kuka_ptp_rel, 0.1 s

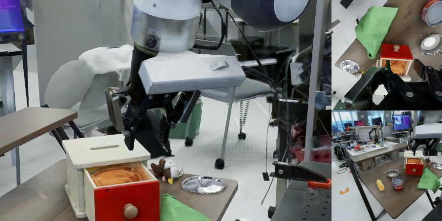R joints 1 13 13 -138 -52 155 97, 516 109 195, 27 -23 -94, 62 79 -2, 52. Camera 166 755 427, 43 -87 -25, -90 -44 0

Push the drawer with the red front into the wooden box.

PTP_REL {A1 0.43, A2 0.60, A3 -0.34, A4 0.52, A5 -0.54, A6 -0.27, A7 1.12}
GRIP(52.1)
